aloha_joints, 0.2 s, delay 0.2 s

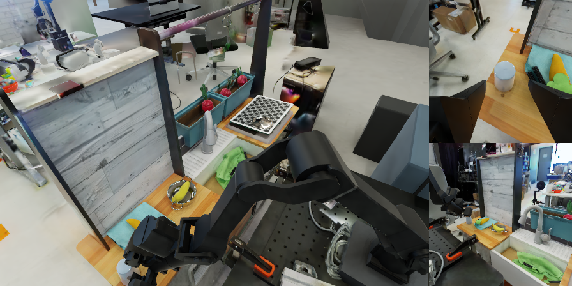R joints 34 141 70 28 5 6, 452 291 87, 65 34 -68, 45 -89 -1, 60. Camera 164 368 676, 45 -61 -65, -80 -59 0
[0.599, 2.470, 1.229, 0.490, 0.085, 0.099, 0.70]

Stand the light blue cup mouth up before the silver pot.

[0.611, 2.482, 1.222, 0.520, 0.098, 0.085, 0.71]
